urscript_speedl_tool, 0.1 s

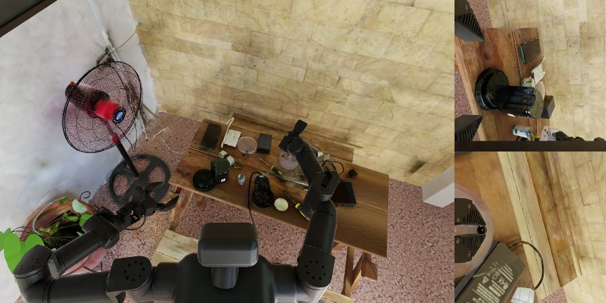R 373 1185 790, 30 88 38, 79 0 -61, 11. L -247 1105 521, 58 42 70, 77 0 -64, 99. Camera 1244, 1 83 55, 100 -1 0

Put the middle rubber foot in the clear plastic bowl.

speedl(in_tool([0.000, -0.004, -0.003, 0.00, 0.00, 0.00]), a=5) # right
rq_move(193) # right
speedl(in_tool([0.000, 0.000, 0.000, 0.00, 0.00, 0.00]), a=5) # left
rq_move(23) # left
